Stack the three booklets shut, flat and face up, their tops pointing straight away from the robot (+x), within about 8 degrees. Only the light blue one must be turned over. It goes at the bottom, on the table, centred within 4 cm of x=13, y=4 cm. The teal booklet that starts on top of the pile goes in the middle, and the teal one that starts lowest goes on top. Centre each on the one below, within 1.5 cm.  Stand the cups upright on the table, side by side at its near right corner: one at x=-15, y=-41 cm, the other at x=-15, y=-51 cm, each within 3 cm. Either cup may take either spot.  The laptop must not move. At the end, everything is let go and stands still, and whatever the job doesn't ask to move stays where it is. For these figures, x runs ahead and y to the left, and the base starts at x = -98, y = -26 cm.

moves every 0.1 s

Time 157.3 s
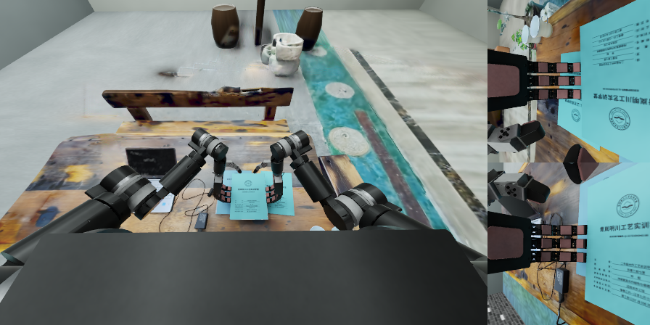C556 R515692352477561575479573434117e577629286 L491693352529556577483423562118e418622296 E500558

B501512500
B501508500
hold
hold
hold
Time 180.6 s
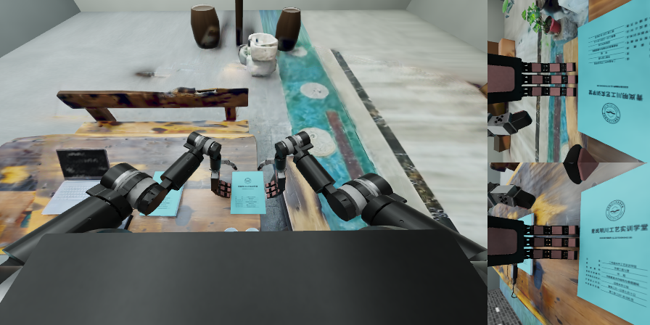C556 R522705364476562575480572434117e579624293 L485705365529556578481424562117e422617298 E500558

R488500501501501500500 L500501499
R486500500 L500501499500501500500
R486501500
R486500501500501500500
R486500500 L501501500500501500500
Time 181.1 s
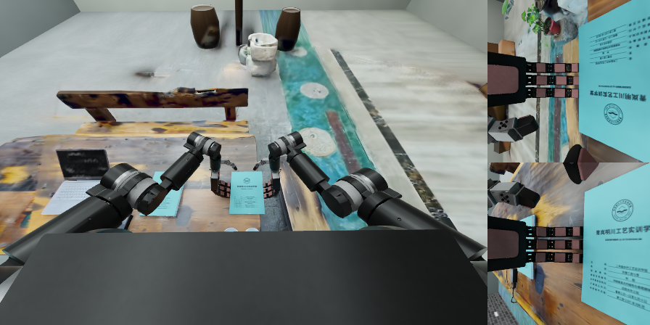C556 R516705364477561576479573435117e574620294 L485705365530556577481424562117e422617298 E500558

R487499500
R493499500
R498500500
R499498500 L506498499
R499496499 L512496499
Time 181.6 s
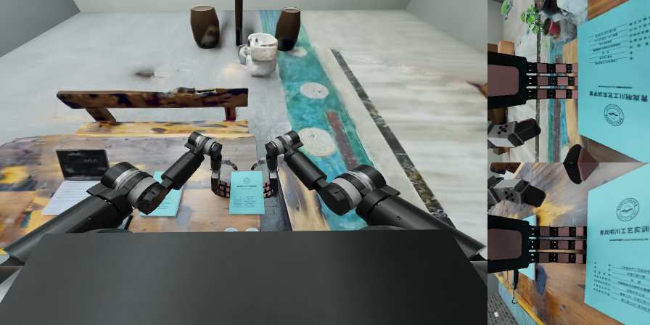C556 R513705364477561576479573435117e571617295 L485705365530556577482424562118e423616299 E500558

R499496500 L513496500
R499493500 L508492500
R498489500 L503488500
R489484500500500502500 L491485500
R481480500 L481481500
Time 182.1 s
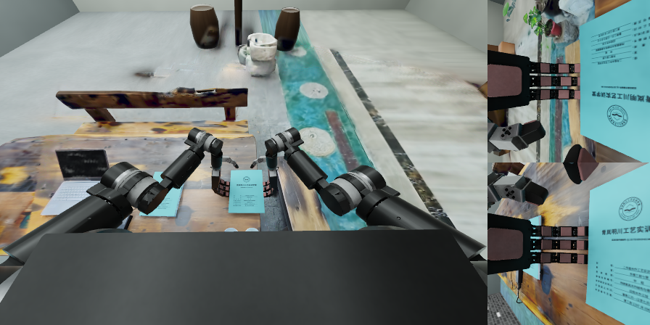C556 R510699364477561576478573435117e571617295 L486699364531556577482424562118e422617299 E500558

R478478500 L478481500
R477478500500500502500 L478481501
R486487500 L487490501
R496497500 L497498500e493502502
hold
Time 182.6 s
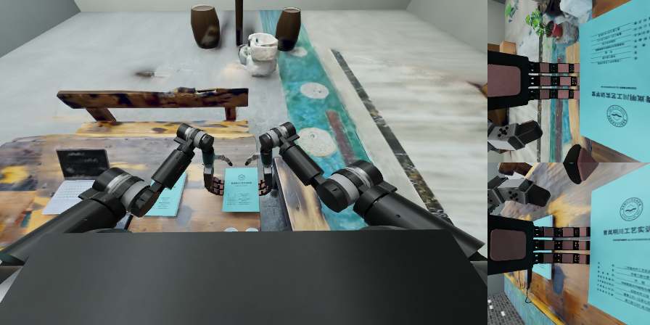C557 R504692364476561576477572435117e567613297 L479693364530556577482424562118e414622298 E500558

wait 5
B499504500
B499509500
B499514500
B499518500
B499521500
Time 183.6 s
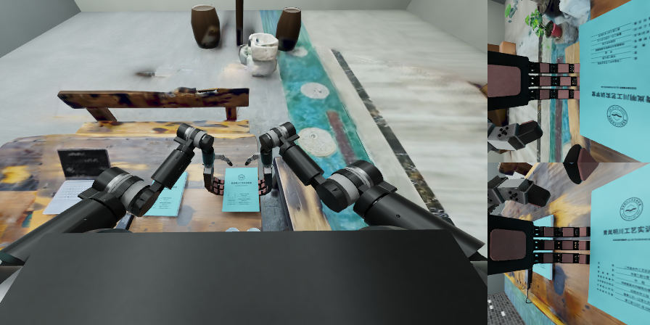C557 R504692364476561576477572435117e567613297 L479693364530556577482424562118e414622298 E500558

B499522500
B499523500
B499523500
B499523500
B499523500
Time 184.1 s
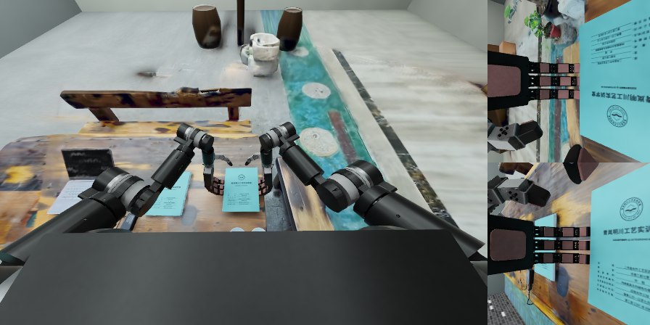C557 R504692364476561576477572435117e567613297 L479693364530556577482424562118e414622298 E500558

B499522500
B499522500
B499522500
B499522500
B499522500
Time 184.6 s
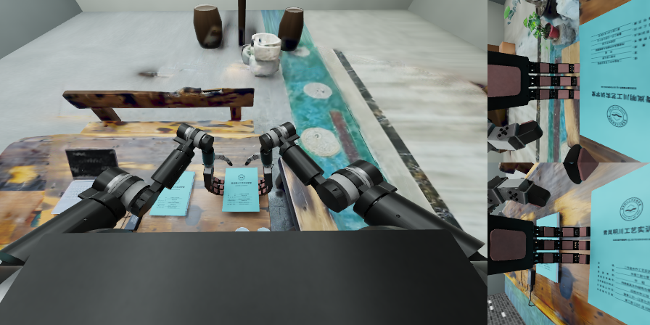C557 R504692364476561576477572435117e567613297 L479693364530556577482424562118e414622298 E500558

B499523500
B499523500
B499523500
B499523500
B499522500
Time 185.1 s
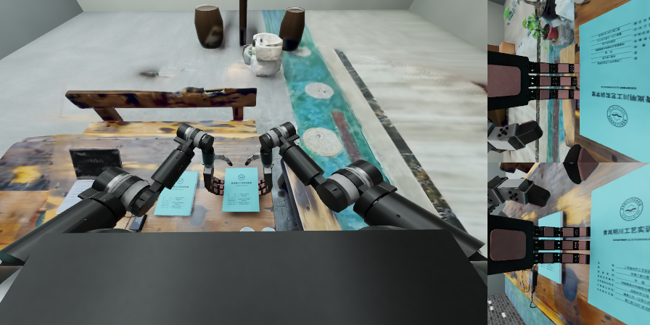C557 R504692364476561576477572435117e567613297 L479693364530556577482424562118e414622298 E500558

B500522500
B500522500
B500522500
B500523500
B500523500
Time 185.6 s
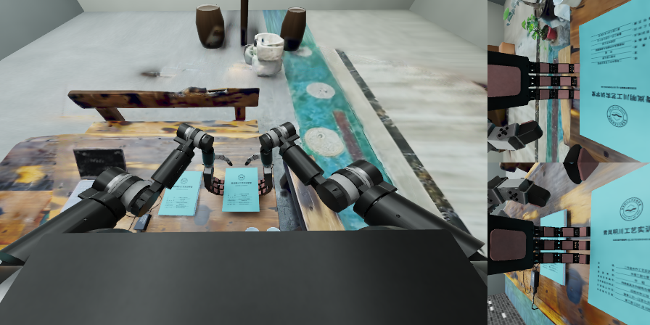C557 R504692364476561576477572435117e567613297 L479693364530556577482424562118e414622298 E500558

B500523500
B500523500
B500522500
B500522500
B500522500
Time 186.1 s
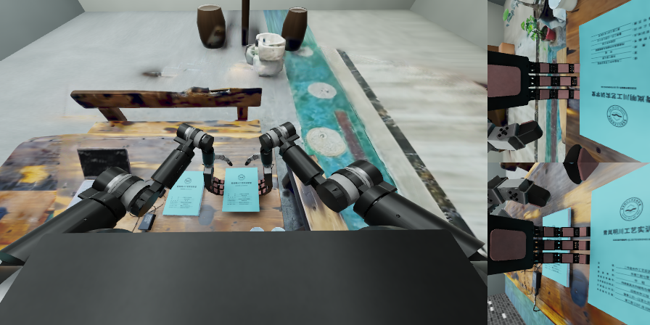C557 R504692364476561576477572435117e567613297 L479693364530556577482424562118e414622298 E500558

B500522500
B500523500
B500523500
B500523500
B500523500
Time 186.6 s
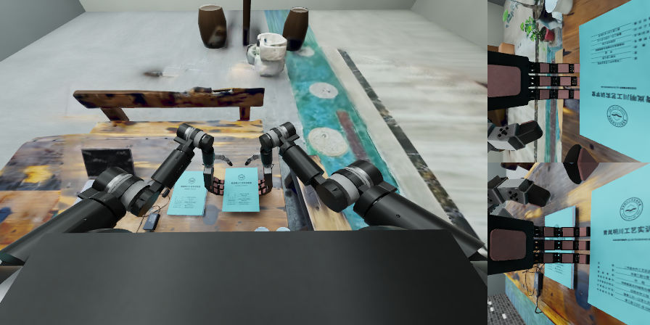C557 R504692364476561576477572435117e567613297 L479693364530556577482424562118e414622298 E500558

B500523500
B500522500
B500522500
B501522499
B501522499
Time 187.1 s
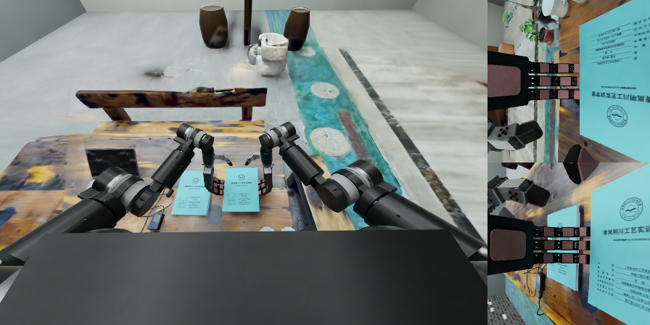C557 R504692364476561576477572435117e567613297 L479693364530556577482424562118e414622298 E500558

B501523500
B501523500
B501523500
B501523500
B501522500
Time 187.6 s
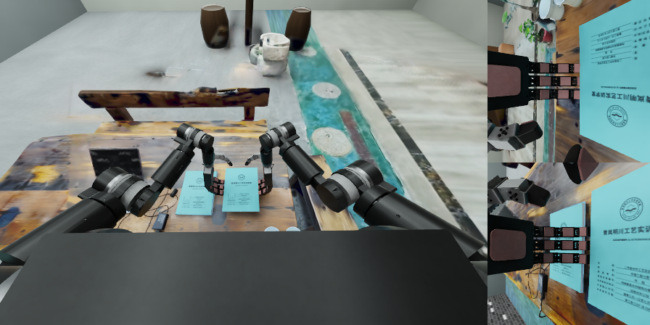C557 R504692364476561576477572435117e567613297 L479693364530556577482424562118e414622298 E500558

B501522500
B501522500
B501522500
B501523500
B501523500
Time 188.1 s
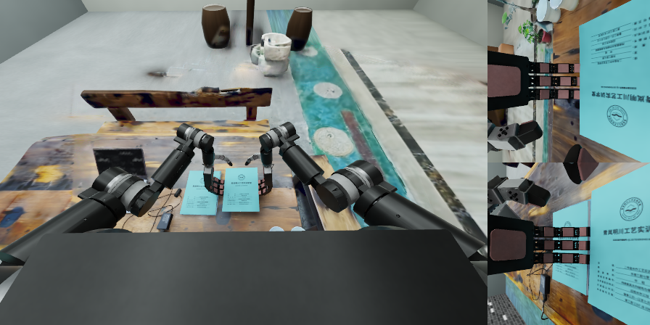C557 R504692364476561576477572435117e567613297 L478693364530556577482424562118e414622298 E500558

B501523500
B501523500
B501522500
B501522500
B501522500
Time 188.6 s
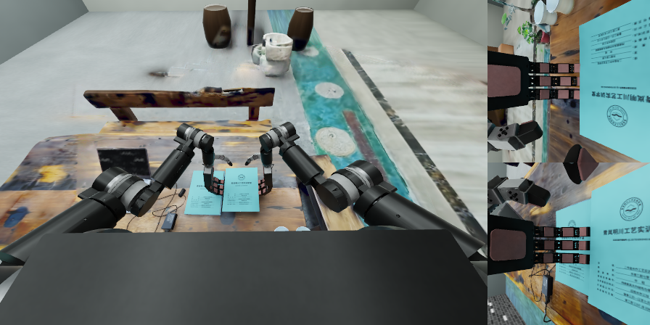C557 R504692364476561576477572435117e567613297 L478693364530556577482424562118e414622298 E500558

B501522500
B502523500
B502523500
B502523500
B502523500
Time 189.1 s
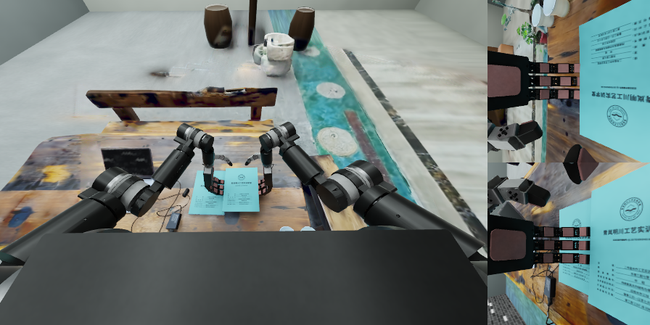C557 R504692364476561576477572435117e567613297 L478693364530556577482424562118e414622298 E500558

B502523500
B502522500
B502522500
B502522500
B502522500
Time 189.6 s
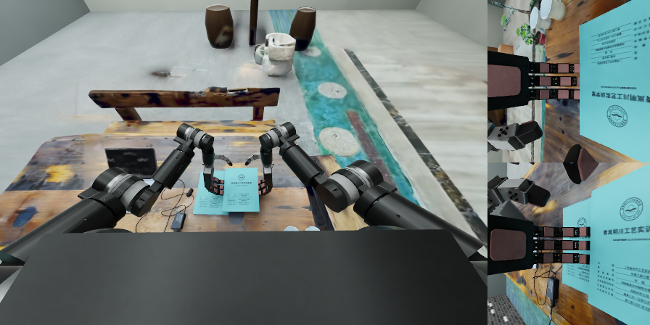C557 R504692364476561576477572435117e567613297 L478693364530556577482424562118e414622298 E500558

B502523500
B502523500
B502523500
B502523500
B502523500
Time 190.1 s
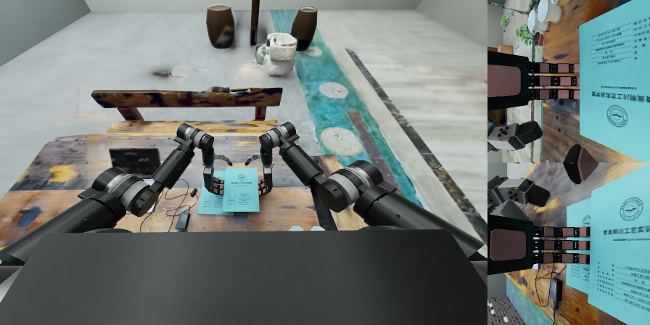C557 R504692364476561576477572435117e567613297 L478693364530556577482424562118e414622298 E500558

B502522500
B502522500
B502522500
B503522500
B503523500
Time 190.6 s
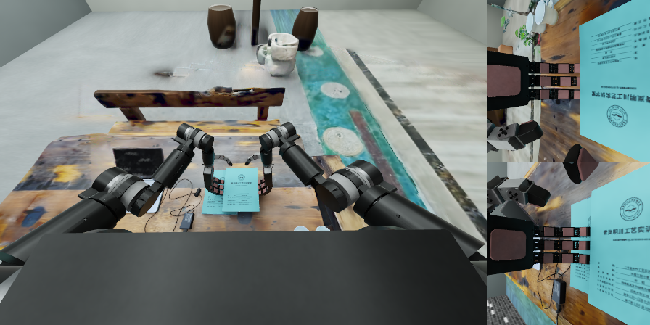C557 R504692364476561576477572435117e567613297 L478693364530556577482424562118e414622298 E500558

B503523500
B502523500
B502523500
B502523500
B502522500
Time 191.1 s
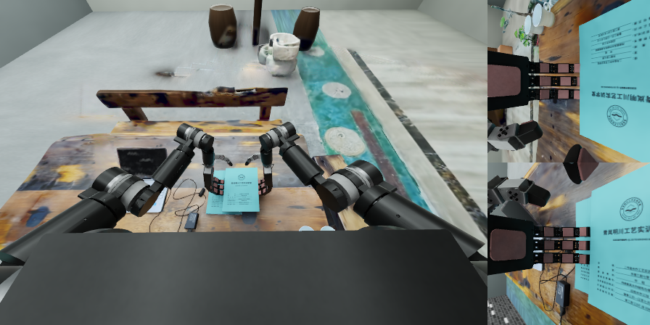C557 R504692364476561576477572435117e567613297 L478693364530556577482424562118e414622298 E500558

B502522500
B502522500
B502522500
B502523500
B503523500
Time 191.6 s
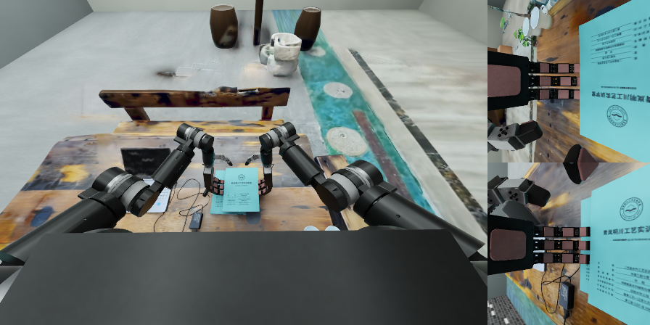C557 R504692364476561576477572435117e567613297 L478693364530556577482424562118e414622298 E500558

B503523500
B503523500
B502523500
B502522500
B502517500
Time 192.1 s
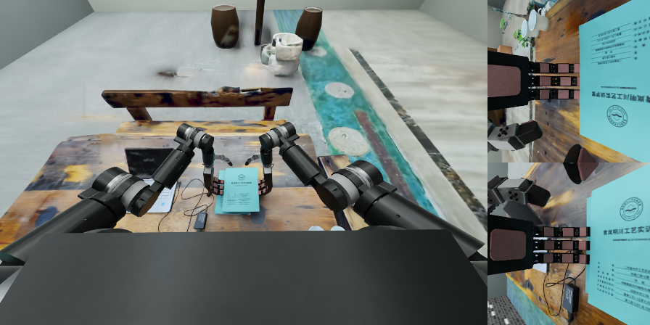C557 R504692364476561576477572435117e568613297 L478693364530556577482424562118e414622298 E500558

B502512500
B502508500
B502505500
hold
hold
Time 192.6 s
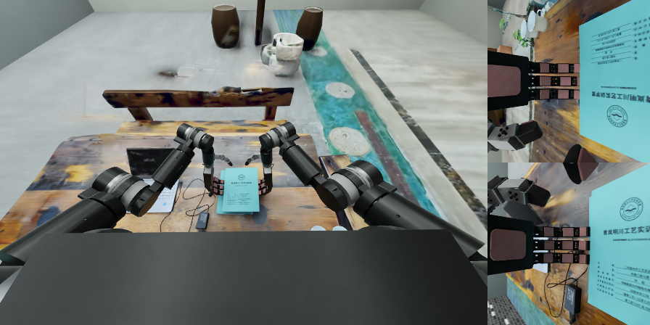C557 R504692364476561576477572435117e567613297 L478693364530556577482424562118e413622298 E500558

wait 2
R496501500500500503500 L496503500
R494503500500500505500 L491506501500501500500
R494504500500500506500 L489507500
R496502500500500504500 L493504500
R496504499 L494506500500501501500
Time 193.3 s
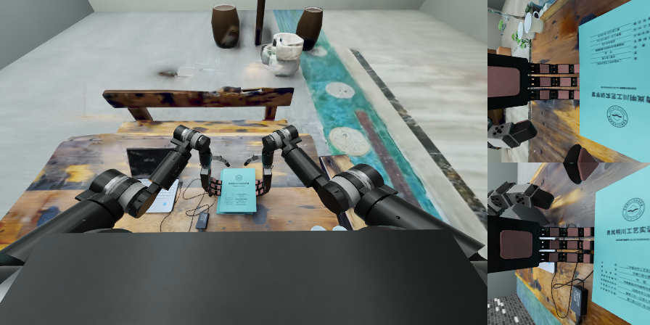C557 R501694365472559576472571435117e569615296 L474695365531556577483424563118e411623298 E500558

R493507499 L492509500501501502500
R493508499 L491509500500500503500
R493507500 L491509500500500503500
R496503500 L496504500
hold
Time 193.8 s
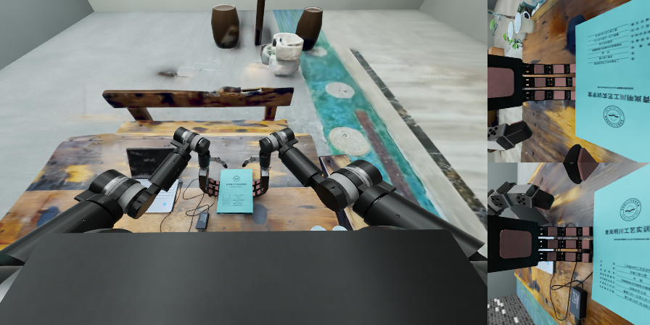C556 R499697365472559576472571435117e567612297 L471699365529557577486423562118e409624297 E500558

R505500499 L494500500
R511500499 L489500501
R512501500 L488501501
R509501500 L490501500
R507481500 L493481500
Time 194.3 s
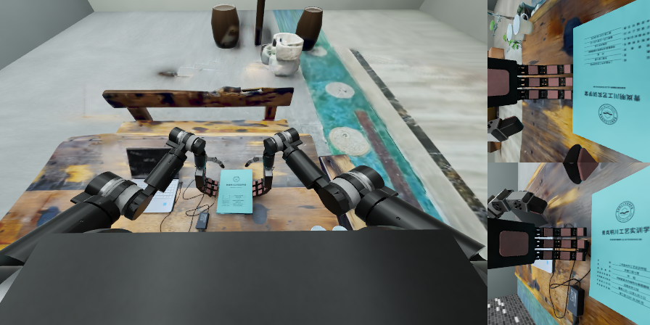C557 R503695364472559576471570435117e570616295 L466697365529557577486423562117e406626297 E500558

R505461500 L495460500
R502476501 L498475502
R500495501 L500495502
hold
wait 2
R508483492 L492483492500499501500
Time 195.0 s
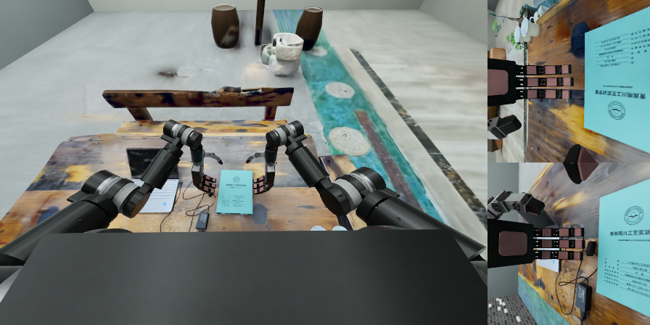C557 R504687364472558576471570435117e572618295 L465689365529557577486423562117e404625299 E500558

R517466485 L484466484
R518463484 L483462484
R517462484 L483460484
R509479492 L491479492
R502495499 L498496499
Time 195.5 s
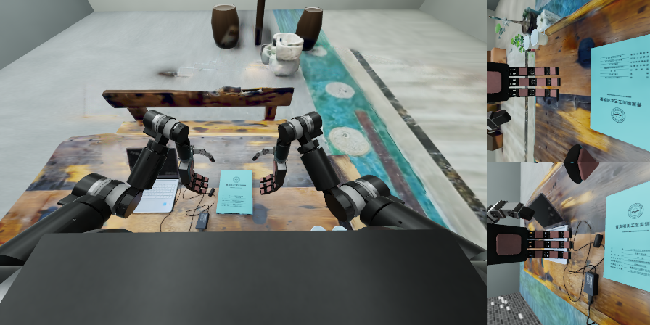C557 R512669357472558576471571435117e577624292 L457672357528557577486423562117e397627299 E500558

L500500500
hold
hold
hold
hold
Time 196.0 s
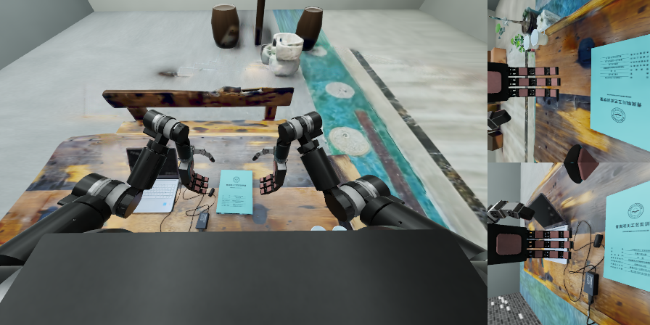C557 R512669357472558576471571435117e577624292 L457672357528557577486423562117e397627299 E500558

hold
hold
hold
hold
hold
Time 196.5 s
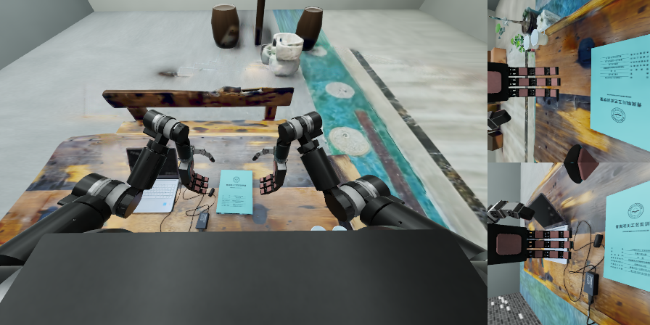C557 R512669357472558576471571435117e577624292 L457672357528557577486423562117e397627299 E500558

hold
hold
hold
hold
hold
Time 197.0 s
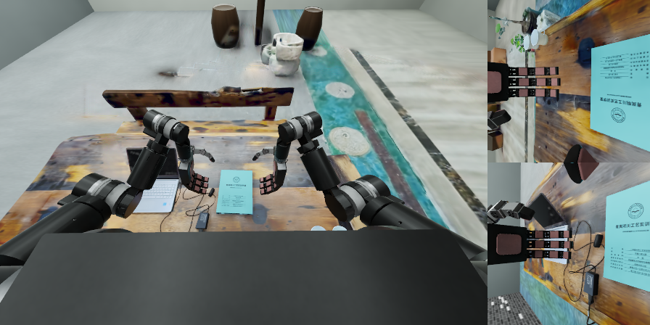C557 R512669357472558576471571435117e577624292 L457672357528557577486423562117e397627299 E500558

done
